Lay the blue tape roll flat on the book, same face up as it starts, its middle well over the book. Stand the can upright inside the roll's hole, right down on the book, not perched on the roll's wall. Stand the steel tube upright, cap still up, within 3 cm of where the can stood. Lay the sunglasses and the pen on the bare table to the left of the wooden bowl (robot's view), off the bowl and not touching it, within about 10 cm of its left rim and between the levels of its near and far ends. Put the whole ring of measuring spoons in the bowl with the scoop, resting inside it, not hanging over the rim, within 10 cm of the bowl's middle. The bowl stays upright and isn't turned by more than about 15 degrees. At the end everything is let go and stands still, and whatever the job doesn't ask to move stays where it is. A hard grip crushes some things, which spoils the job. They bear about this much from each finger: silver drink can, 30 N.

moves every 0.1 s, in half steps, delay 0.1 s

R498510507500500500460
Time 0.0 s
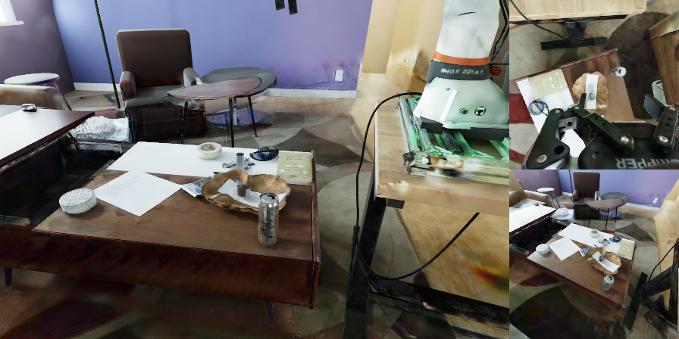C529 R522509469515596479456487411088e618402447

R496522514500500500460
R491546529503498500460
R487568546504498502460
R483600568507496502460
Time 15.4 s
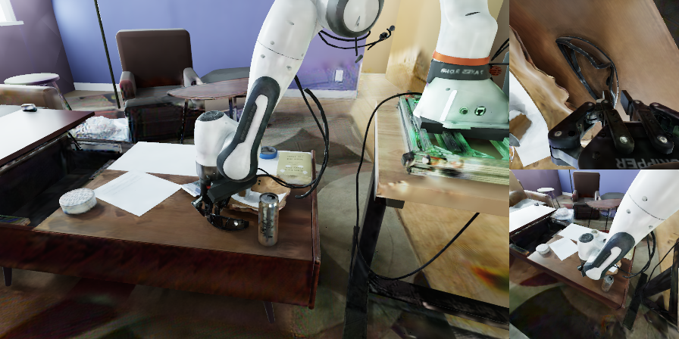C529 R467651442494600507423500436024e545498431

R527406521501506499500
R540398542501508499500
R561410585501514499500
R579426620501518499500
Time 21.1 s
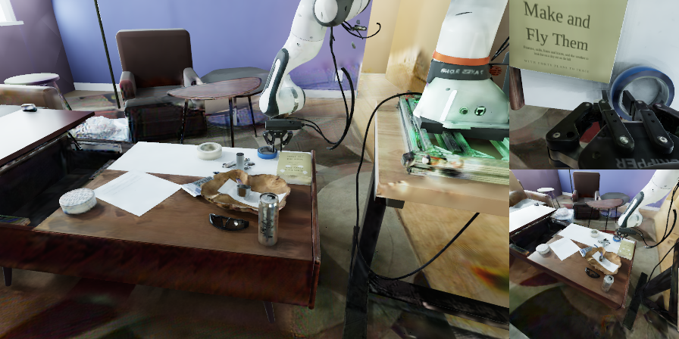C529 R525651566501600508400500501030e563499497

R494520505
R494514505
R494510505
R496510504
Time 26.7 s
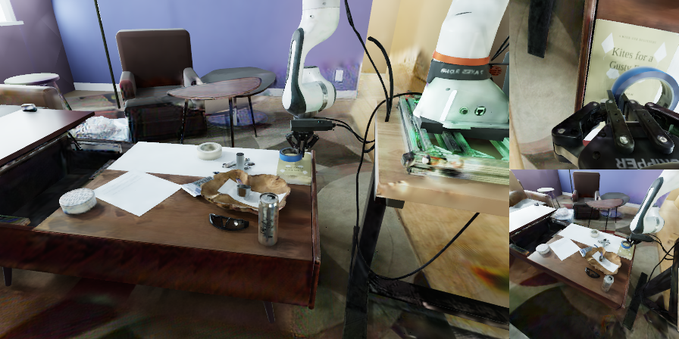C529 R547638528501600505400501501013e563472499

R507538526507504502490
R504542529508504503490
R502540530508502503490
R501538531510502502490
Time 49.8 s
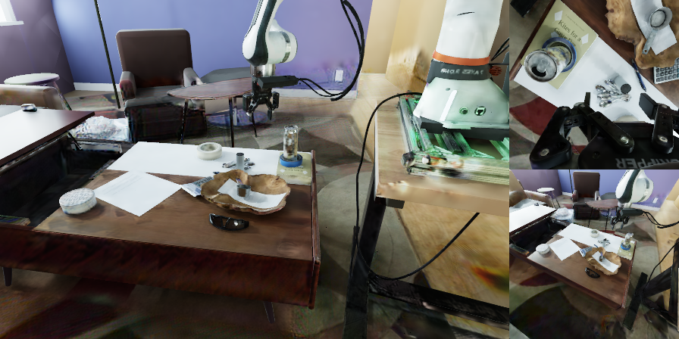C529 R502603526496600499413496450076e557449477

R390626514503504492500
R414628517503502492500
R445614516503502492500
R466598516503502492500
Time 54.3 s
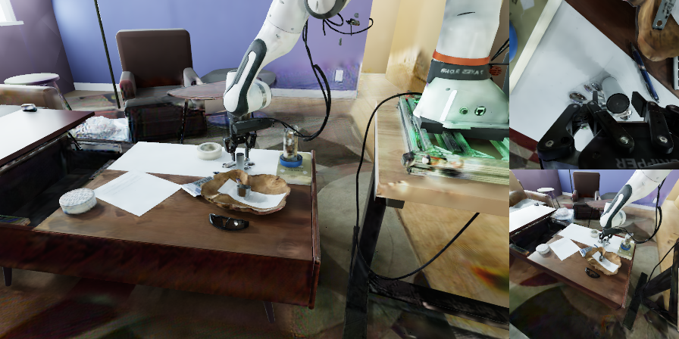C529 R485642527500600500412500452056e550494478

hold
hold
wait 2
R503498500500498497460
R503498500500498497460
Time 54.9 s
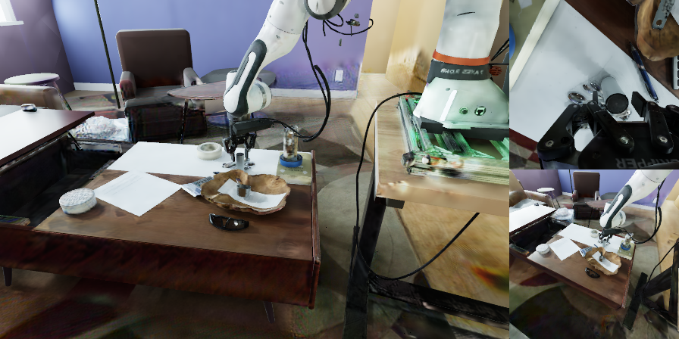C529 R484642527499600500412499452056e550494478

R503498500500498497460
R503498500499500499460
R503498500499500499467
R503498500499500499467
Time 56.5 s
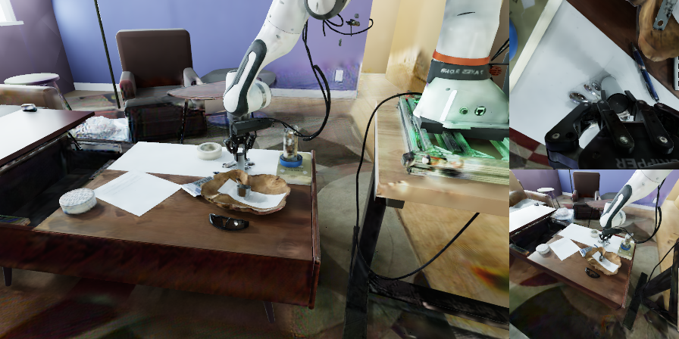C529 R485642528500600500412500452033e550493478

R505416485500494500490
R517402456499488499490
R527398425500484497490
R542410378500476497490
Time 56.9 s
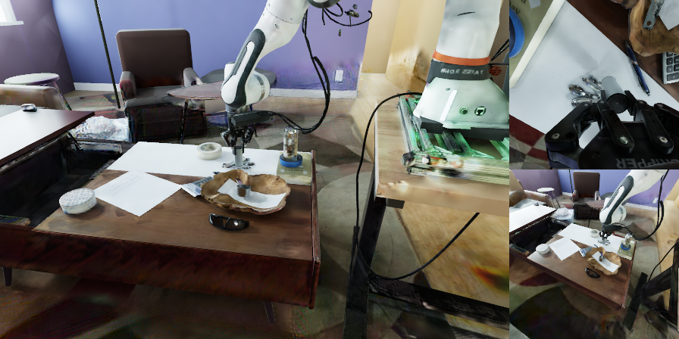C529 R483633527500600500414500450033e549486477

R552422342501470499490
R562444317501462501490
R568456309501458501490
R571466312503454503490
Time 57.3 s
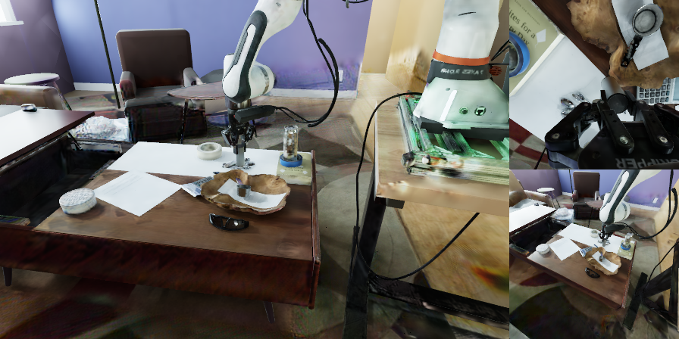C529 R487625507501600499421500438033e547471469

R569470319504452502490
R568470323503450503490
R562470325503450503490
R559470328504450504490
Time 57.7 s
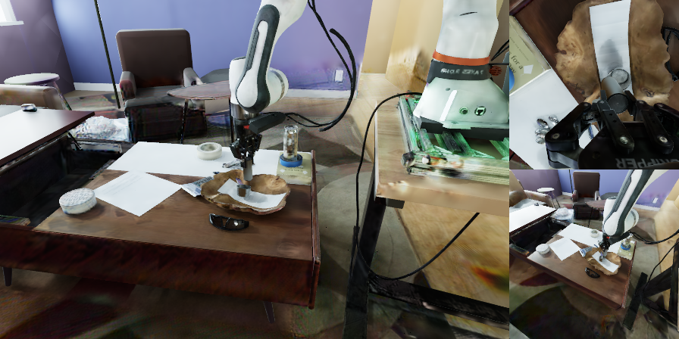C529 R495624479502600498438500422033e546462458

R556470331504450504490
R556474331502452506490
R553478330502454506490
R551494335502458506490
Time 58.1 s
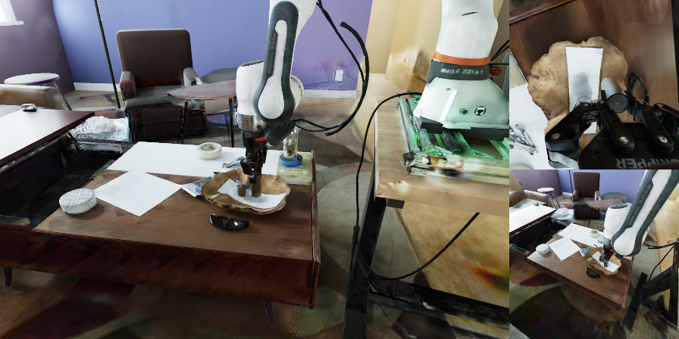C529 R502623452502600499458500409033e546458445

R548508340502460506490
R538534368502468506490
R529558394501476507490
R516576440501486507490
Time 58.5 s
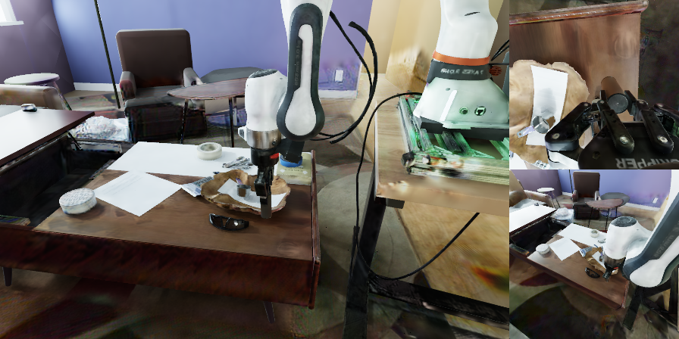C529 R509625428503600499477500403033e547459431

R503586473501494507490
R491576492501500507490
R483560499499502508490
R482544497499502508490
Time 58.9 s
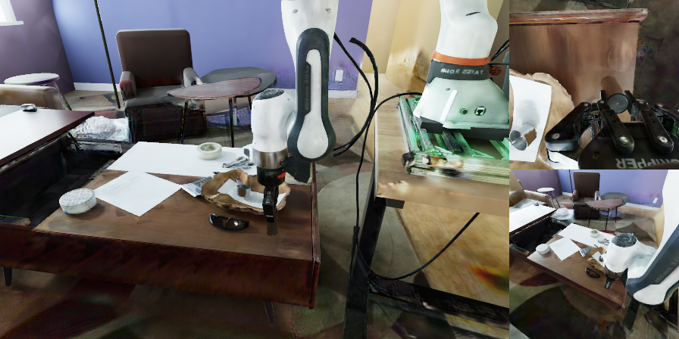C529 R513636422504600500481501402033e546467426

R482532497499502508490
R485524498499502508490
R487520498499502508490
R490514498499502508490
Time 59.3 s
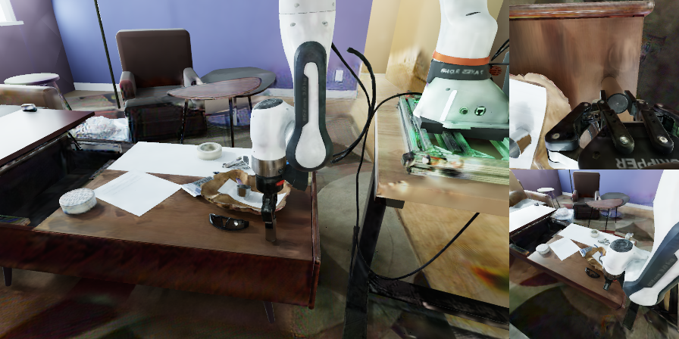C529 R512640422503600500481501402033e545472426

R490510498499502508490
R490506498498502507490
R490504498500502506490
R492504497500502506490
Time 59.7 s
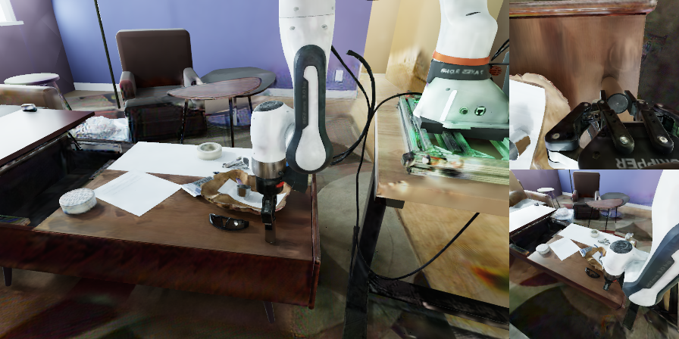C529 R511641422503600500481501402033e545473426

R492504497500502506490
R495504497500502506490
R497504497
hold
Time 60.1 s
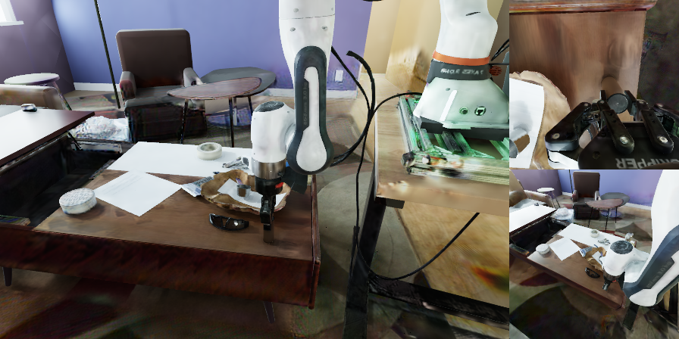C529 R510642422501600500481501402033e545474426

hold
hold
R499496499
hold
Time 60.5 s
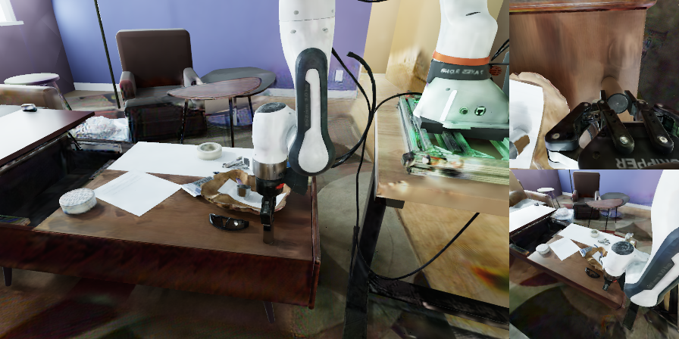C529 R510642422500600500481500402033e545475426

hold
hold
hold
hold
R501498499500498500519
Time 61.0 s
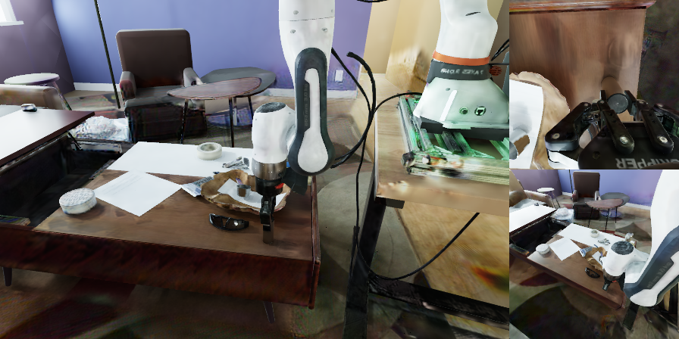C529 R510642422500600500480500402033e545475426

R501498499500498500519
R501498499500500500519
R501498501500500500511
hold
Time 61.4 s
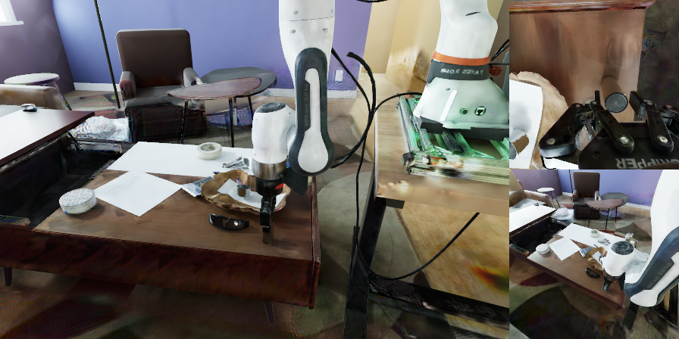C529 R510642422500600500481500402051e545475426

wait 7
R503484500
R501472499
R500446500
R501426501
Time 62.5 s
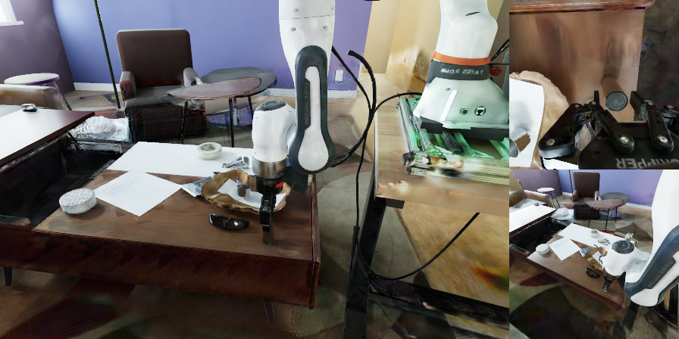C529 R510640422500600500480500402052e545473426

R496424522
R492428545500502500500
R479448585499506501500
R469464619499508501500
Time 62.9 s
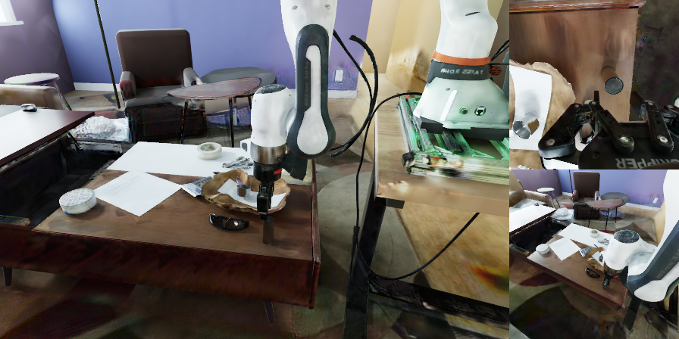C529 R508631425497600500479499402052e546465429

R457484645497508503500
R451498656496510504500
R446508657493512507500
R440516649492512509500
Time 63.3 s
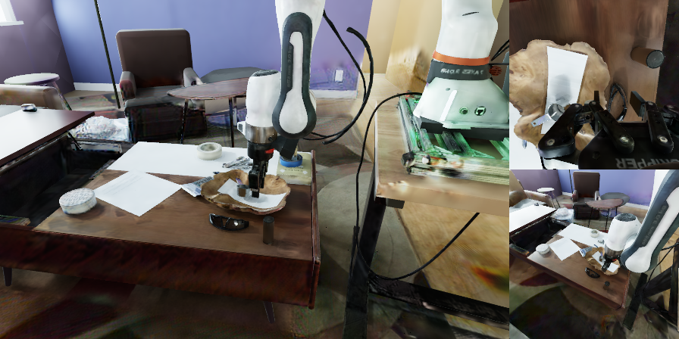C529 R503627443495600500474498404052e545461442

R433524645492514509500
R430532642494514511500
R431538639494514511500
R431542639492512509500
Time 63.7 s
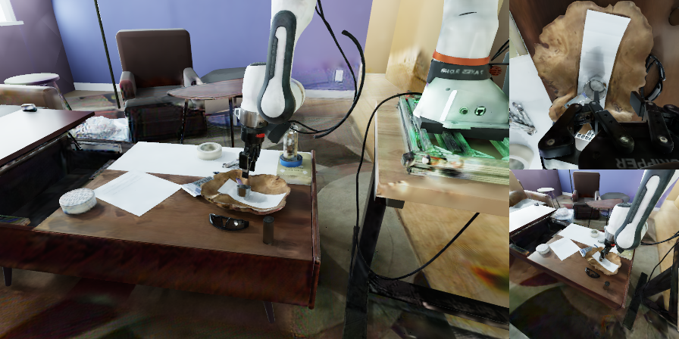C529 R494626471488599498464494407052e547464464

R430546642492512509500
R427548644494512508500
R428552641494510508500
R428558636495508507500
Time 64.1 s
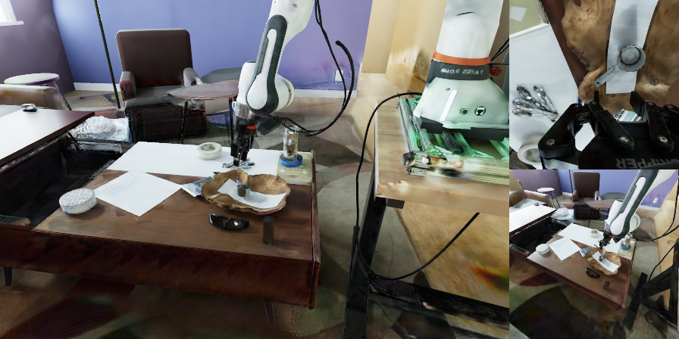C529 R485628495482598498457490410052e551470479

R432566613495506507500
R436572594496504504500
R448578556
R457578530
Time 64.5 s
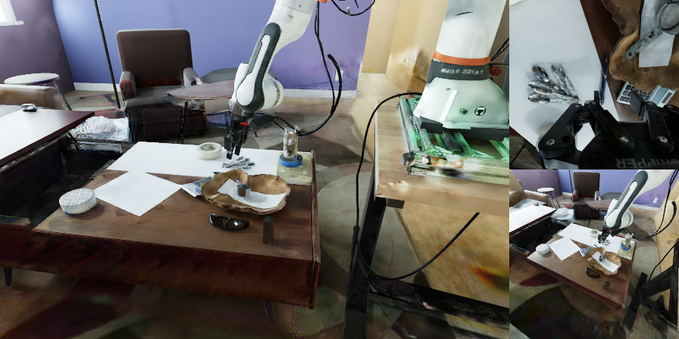C529 R478632514478598498452487413052e554480487

R468566507
R478550496
R485536492
R491526492499494499500
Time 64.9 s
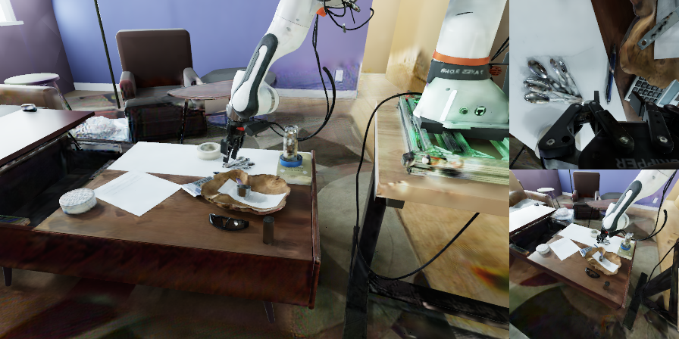C529 R474638517477597497452486414052e555489488

R493522493499494499500
R495522491499494496500
R496520493
R496516496
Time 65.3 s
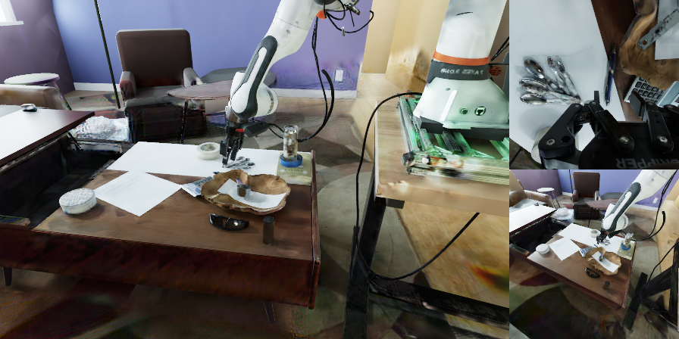C529 R474640516478597496453486413052e555491488

R496508498
hold
hold
R503498503
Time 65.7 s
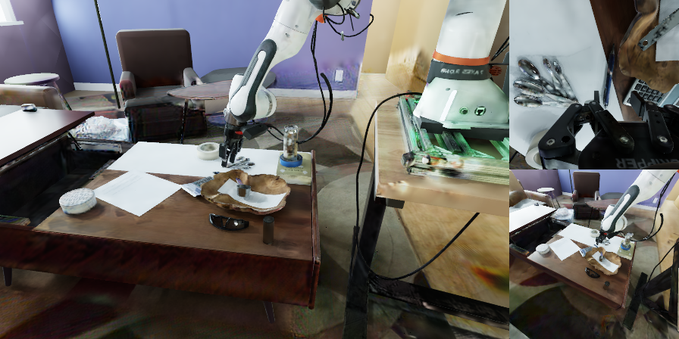C529 R473642516478597496454486412052e555494487

R505498503
R505498503
R506498500
R504496499
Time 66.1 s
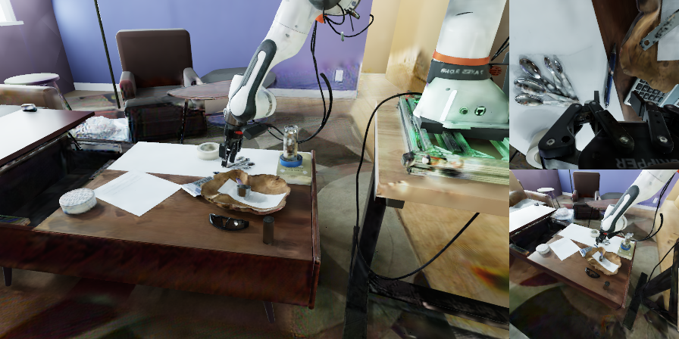C529 R473642516478598496454486412052e554494487

R503496497
R503496497
R503496497
R493512498504502496472
R483528499508504491472
R480526499506506492476
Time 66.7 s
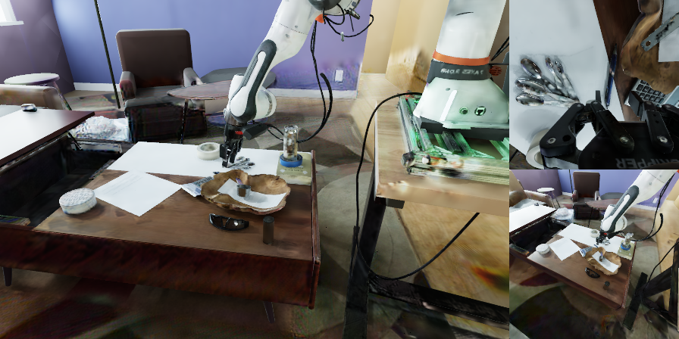C529 R473642516480598497454488412043e554494486

R473536500509508492486
R474544501509508495500
R478548506509508495500
R483542505506508498500
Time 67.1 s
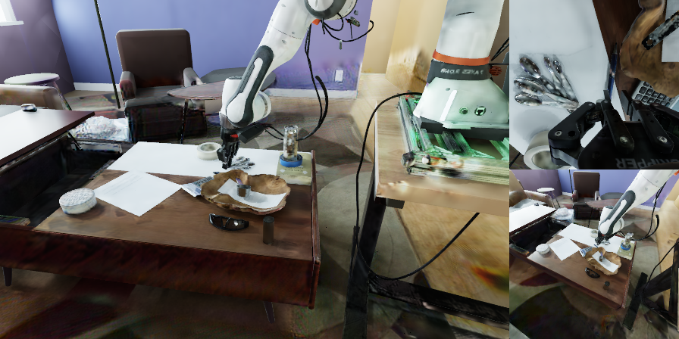C529 R471645516485599502453494412024e552498480

R484538506503506500500
R486534505501506501500
R487534506
R488534505500506503500
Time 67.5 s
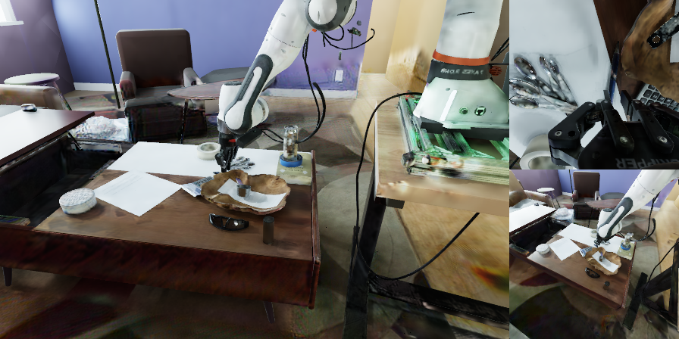C529 R470649516487599504453497412024e552504477

R488534505
R489534502
R489528502
R491520502
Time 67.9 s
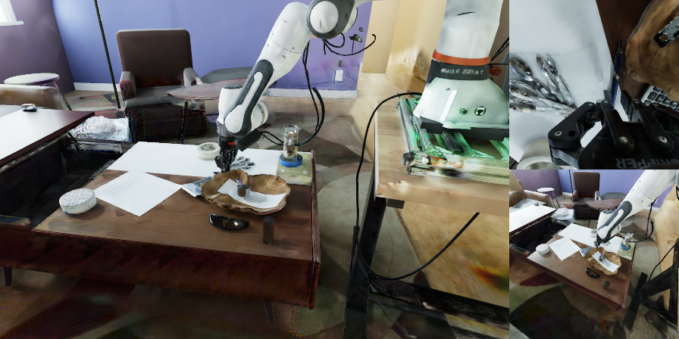C529 R470651516487599504452497412024e553508477

R493516501
R493512501
R494510500
R496510501
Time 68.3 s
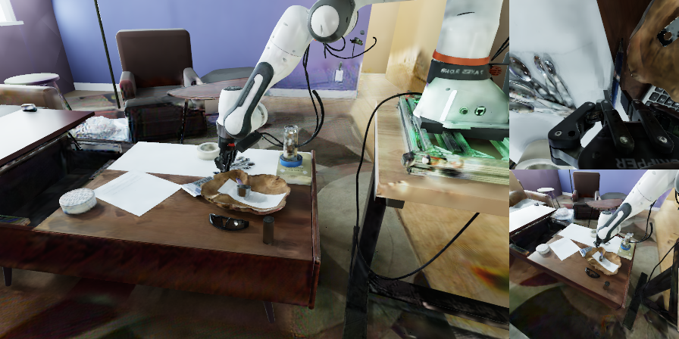C529 R469653516487599504452497412024e554510477

R497510500
R497508500
R497506500
R499502501
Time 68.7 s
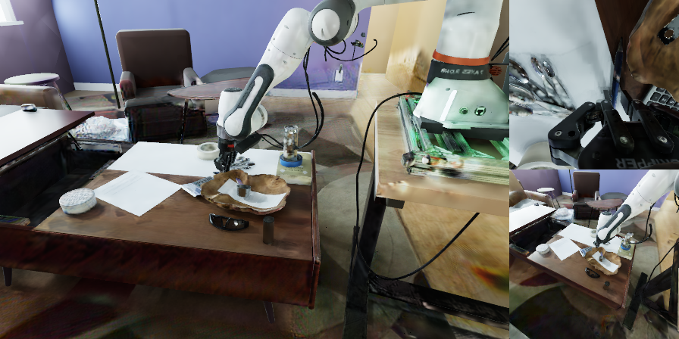C529 R469654516486599504451497413024e554512476

hold
hold
hold
hold
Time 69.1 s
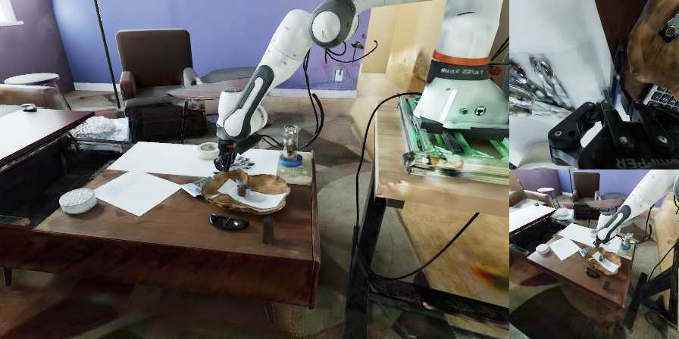C529 R469654517486599504450496413024e554513476

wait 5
R501498499499500499476
R501498499499500499476
R501498499500500500480
R500496500500500500490
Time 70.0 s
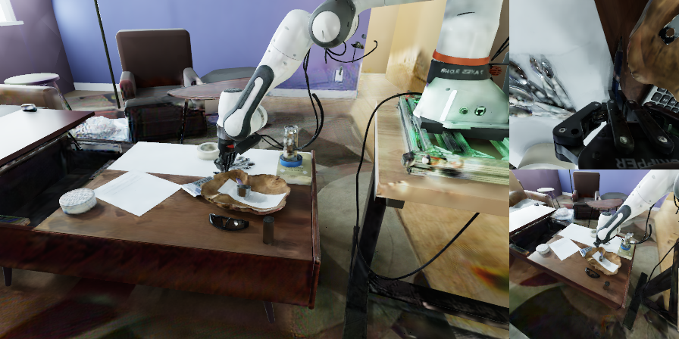C529 R469654517486599504450497413008e554513476

R500496500500500500493
R500496500500500500493
R500496500500500500493
hold
hold
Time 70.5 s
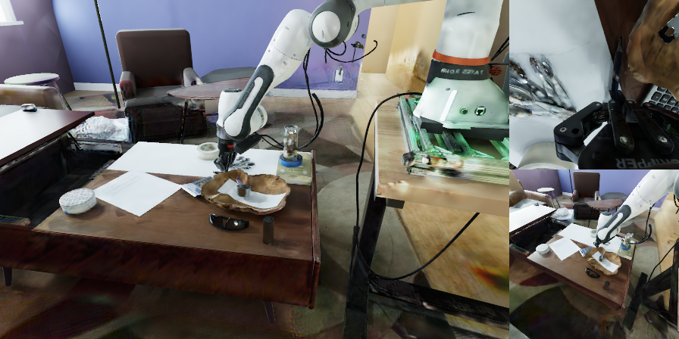C529 R469654517486599504450496413007e554513476

hold
hold
hold
hold
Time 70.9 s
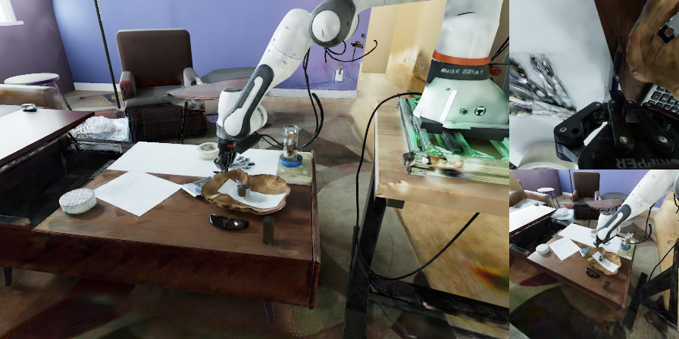C529 R469654517486599504450496413007e554512476

hold
hold
hold
hold
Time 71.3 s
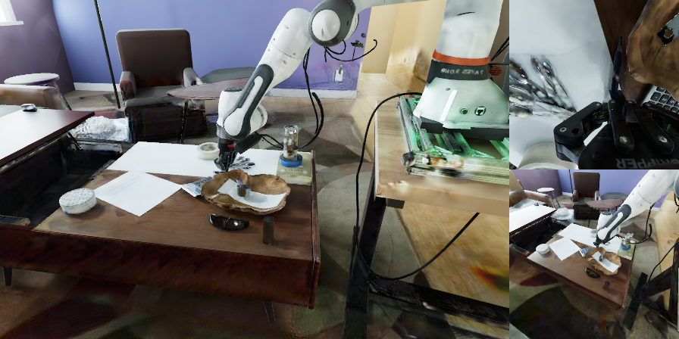C529 R469654516487599504450497413007e554512476

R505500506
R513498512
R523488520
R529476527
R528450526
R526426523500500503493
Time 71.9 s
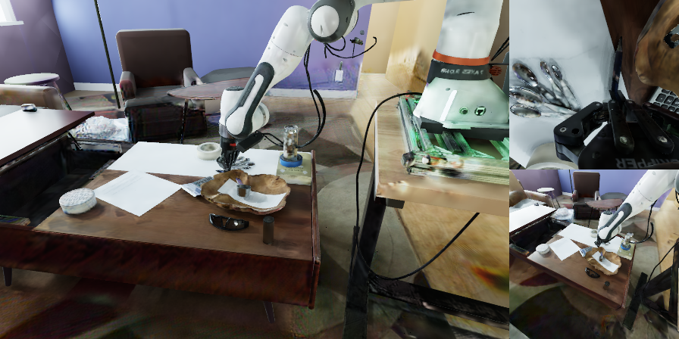C529 R472653519487599505449497414007e553508478

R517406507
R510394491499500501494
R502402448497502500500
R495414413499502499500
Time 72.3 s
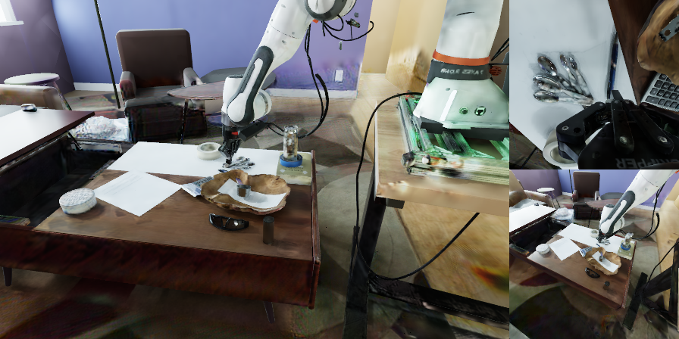C529 R473641522486599506448498415000e551496480

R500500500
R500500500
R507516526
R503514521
